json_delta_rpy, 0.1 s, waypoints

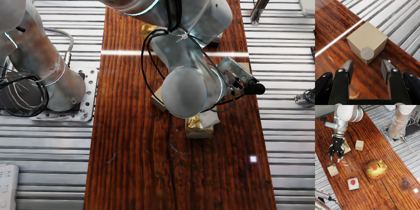R 607 37 81, 50 49 -71, 71 -71 1, 41. Camera 354 -372 803, -1 38 -92, 100 2 0

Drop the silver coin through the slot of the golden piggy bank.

{"arm": {"position": {"x": 1.2, "y": 5.1, "z": 0.6}, "rotation": {"roll": 0.2, "pitch": -0.2, "yaw": 0.6}}}
